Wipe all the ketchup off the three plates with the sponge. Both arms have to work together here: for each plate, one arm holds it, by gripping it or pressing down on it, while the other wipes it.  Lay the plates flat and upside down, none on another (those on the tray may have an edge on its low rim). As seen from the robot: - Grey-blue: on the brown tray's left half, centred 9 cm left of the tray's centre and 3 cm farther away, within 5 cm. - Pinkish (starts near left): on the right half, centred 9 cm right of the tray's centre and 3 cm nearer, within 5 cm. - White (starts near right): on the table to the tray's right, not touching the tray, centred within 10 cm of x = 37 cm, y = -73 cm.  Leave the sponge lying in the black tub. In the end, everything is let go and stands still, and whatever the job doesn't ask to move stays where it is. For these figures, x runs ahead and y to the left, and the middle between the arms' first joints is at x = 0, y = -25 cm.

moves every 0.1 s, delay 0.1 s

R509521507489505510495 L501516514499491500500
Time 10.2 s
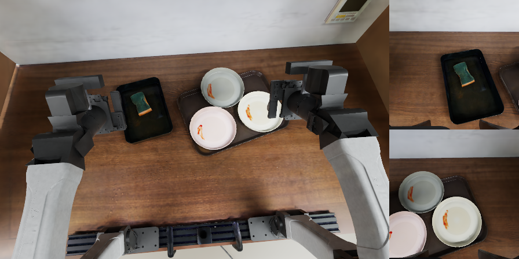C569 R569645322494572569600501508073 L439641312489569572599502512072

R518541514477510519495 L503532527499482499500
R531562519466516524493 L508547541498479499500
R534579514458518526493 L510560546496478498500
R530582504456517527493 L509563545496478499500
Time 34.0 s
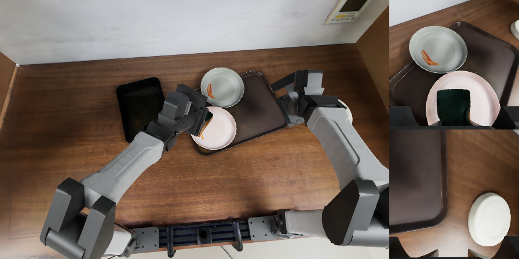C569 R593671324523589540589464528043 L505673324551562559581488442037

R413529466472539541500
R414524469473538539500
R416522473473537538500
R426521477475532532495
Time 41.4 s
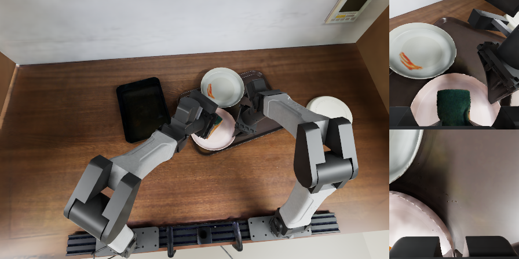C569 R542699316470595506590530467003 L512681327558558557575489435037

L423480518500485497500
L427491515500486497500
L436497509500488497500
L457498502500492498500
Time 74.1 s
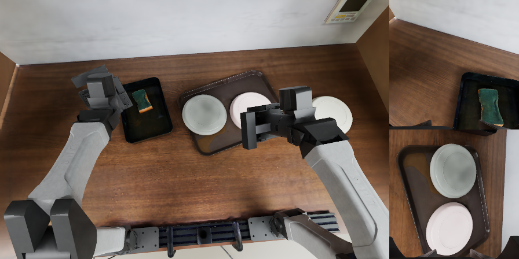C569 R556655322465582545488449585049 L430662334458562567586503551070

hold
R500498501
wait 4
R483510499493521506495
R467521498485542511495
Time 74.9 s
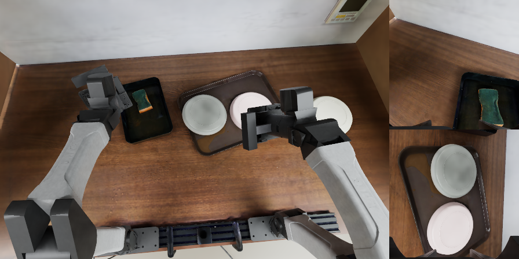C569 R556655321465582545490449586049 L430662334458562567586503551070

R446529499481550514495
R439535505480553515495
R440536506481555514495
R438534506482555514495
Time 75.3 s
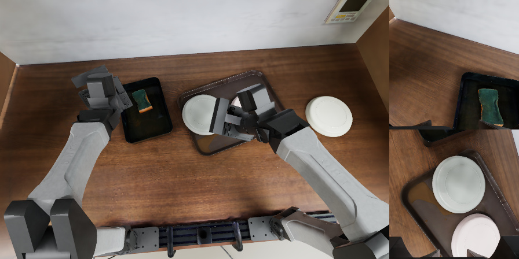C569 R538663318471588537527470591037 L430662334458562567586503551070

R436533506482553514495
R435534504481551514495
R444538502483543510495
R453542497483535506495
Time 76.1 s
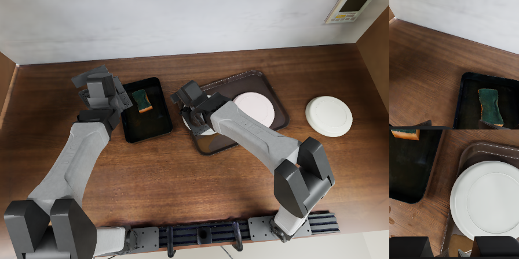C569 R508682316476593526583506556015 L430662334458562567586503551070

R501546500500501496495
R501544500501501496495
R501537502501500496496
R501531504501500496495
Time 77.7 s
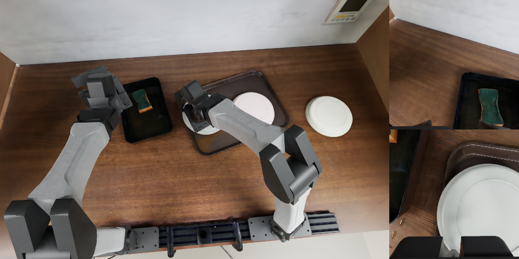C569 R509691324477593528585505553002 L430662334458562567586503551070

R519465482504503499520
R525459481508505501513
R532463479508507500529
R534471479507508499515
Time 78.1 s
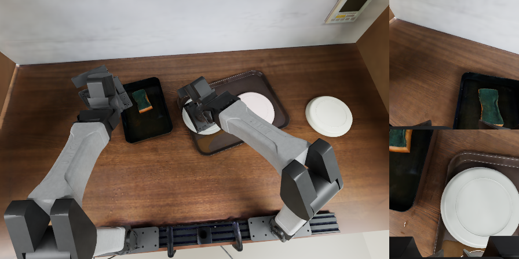C569 R512677320473590534585506552031 L430662334458562567586503551070

R535476482506508499525
R536479483506509498514
R533484485505508498518
R528489486504507497507
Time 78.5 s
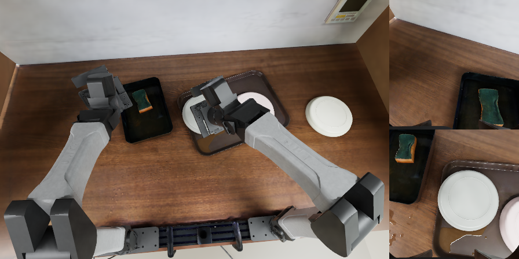C569 R518666316471585543587506548062 L430662334458562567586503551070

R522500490501505496507
R517508492499504495500
R514514494497503494500
R513516494497503494500
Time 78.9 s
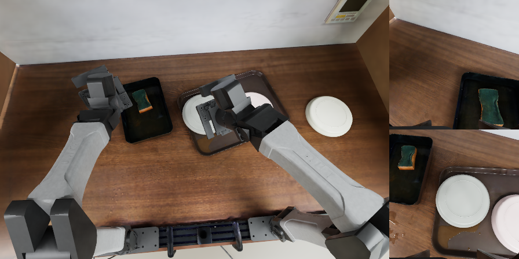C569 R522659313469582549589506546069 L430662334458562567586503551070

R512515495497503494500
R512515496498503495500
R511514496498503495500
R511514496498503495500
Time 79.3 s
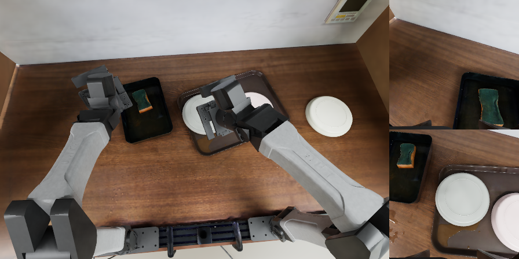C569 R523660313471583548589505545069 L430662334458562567586503551070

R509510498499502496500
R505505500500502497500
R503502500
hold
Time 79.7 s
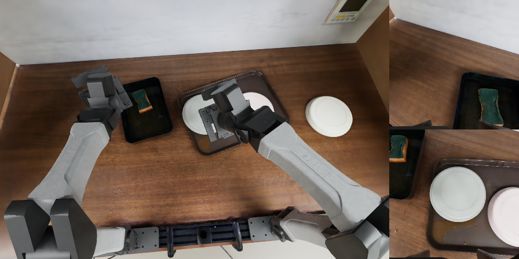C569 R525662312475584548590502543069 L430662334458562567586503551070

hold
hold
hold
hold
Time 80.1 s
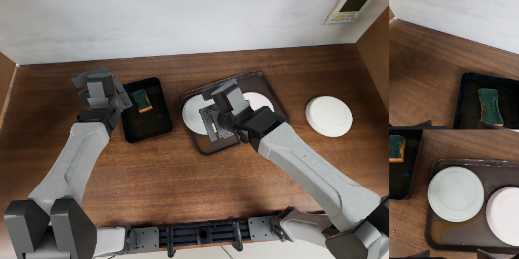C569 R526662312476584548590502543069 L430662334458562567586503551070

hold
hold
hold
hold
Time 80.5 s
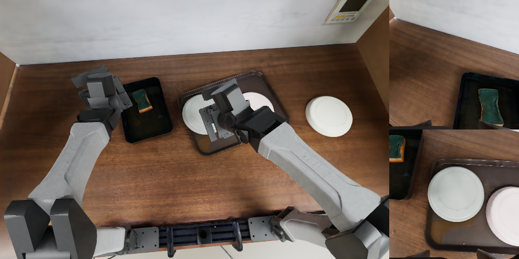C569 R526662312476584548590502543069 L430662334458562567586503551070

hold
hold
hold
hold
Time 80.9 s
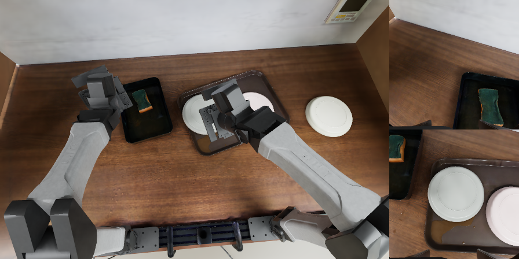C569 R526662312476584548590502543069 L430662334458562567586503551070

hold
hold
hold
hold
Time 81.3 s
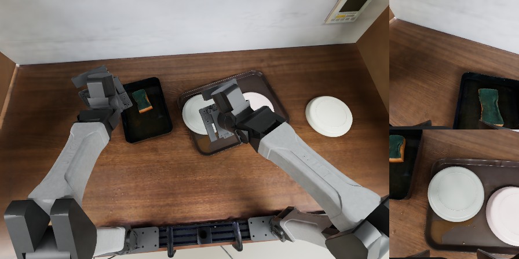C569 R526662312476584548590502543069 L430662334458562567586503551070

done
